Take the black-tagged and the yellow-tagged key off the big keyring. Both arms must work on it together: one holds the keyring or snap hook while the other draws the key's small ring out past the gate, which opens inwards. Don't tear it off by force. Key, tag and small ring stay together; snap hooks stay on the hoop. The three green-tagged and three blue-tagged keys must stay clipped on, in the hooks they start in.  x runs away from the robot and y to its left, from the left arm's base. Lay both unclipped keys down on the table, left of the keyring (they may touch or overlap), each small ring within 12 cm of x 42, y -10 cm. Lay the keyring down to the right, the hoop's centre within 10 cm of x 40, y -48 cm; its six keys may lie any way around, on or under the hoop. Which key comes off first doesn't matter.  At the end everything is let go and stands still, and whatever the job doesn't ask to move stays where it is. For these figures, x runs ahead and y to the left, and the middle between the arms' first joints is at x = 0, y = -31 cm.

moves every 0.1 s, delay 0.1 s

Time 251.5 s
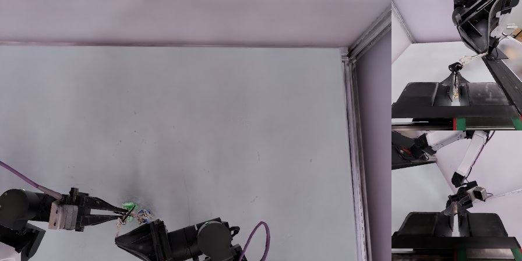C578 R465691234404496474491411545007 L465706246600499492492498400007

R500496502504501501494 L500499496
R501496501504501501494 L500498496
R501496501503501501494 L500498497
R501496500 L500498497
R500496500 L500498498
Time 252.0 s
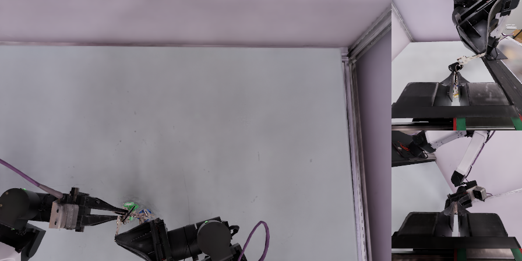C578 R465691234403496475492411544007 L465707245600500492492496400007

R500496500 L500498498
R501496500 L500499498
R501496499 L500499498
R501496499 L500499498
R500496499 L500499498
R500497499 L500499498
R500497499 L500499498
R500497500
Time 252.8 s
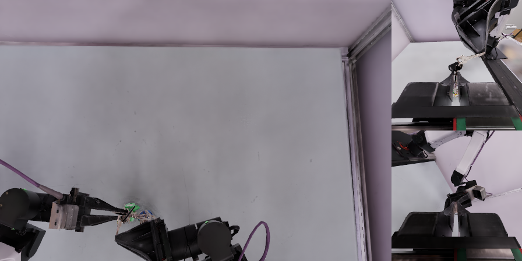C578 R465691235403496475492411544007 L465707245600500492492497400007

R500497500
R500498500
R500498500
R500498500
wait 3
L500500500500500500514
L500500500500500500506
hold
R500504499497499499494 L500499502
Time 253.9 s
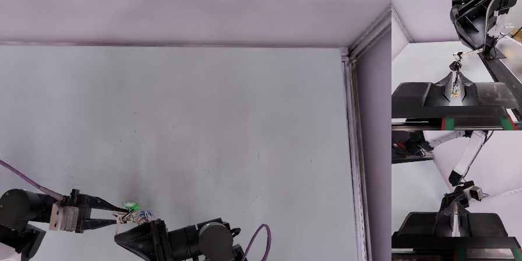C578 R465688235403496476494408539007 L465707244599500490490497401015

R499509500495499498494 L499499503
R499509500494499498494 L499499503
R499509500494499497494 L499499503
R500509500495499498494 L499497502
R499509500495499498494 L498495501
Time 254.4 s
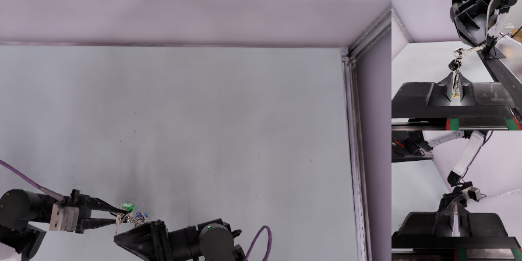C578 R465688235403495476495408539007 L465707244599500490490497401013

R499507500497499498494 L499495501
R500505499 L499495500
R500502499 L500494500
L500494500
R500497499 L500495500
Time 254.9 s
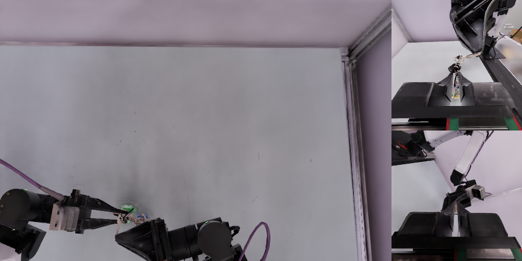C578 R465690235403496476493410544007 L465707244599500490490496401013

R500497500 L499495501
R500498499 L500495501
R500497499 L500497501
R500498499 L500498501
R500498499
